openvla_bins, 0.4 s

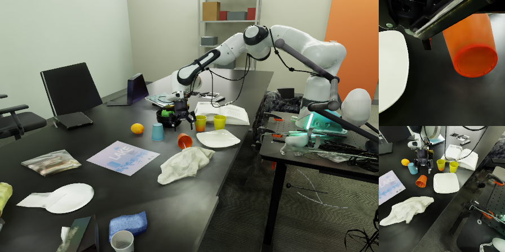R -31 25 1370, 11 97 -22, -99 8 -12, 85. Camera 614, -1 -92 -38

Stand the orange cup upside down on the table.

128 128 127 128 128 128 254
